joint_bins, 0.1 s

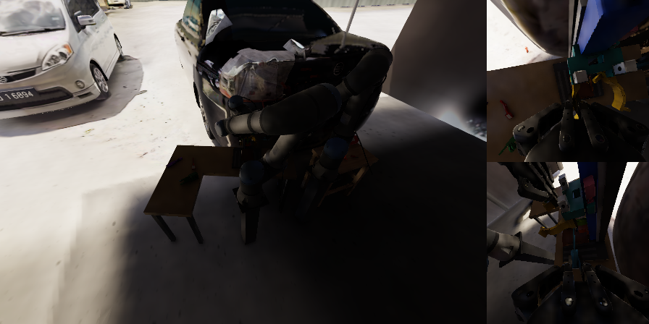R joints -56 -91 -144 -11 122 -21, 338 -10 701, -2 63 -78, 87 -37 -32, 16. L joints -73 -71 -141 -50 80 49, 367 177 719, 19 -13 -97, -55 -84 1, 9. Camera -509 482 1448, 66 -24 -71, -35 -94 0

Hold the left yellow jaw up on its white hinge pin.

128 128 128 128 128 128 1 128 128 128 128 128 128 1
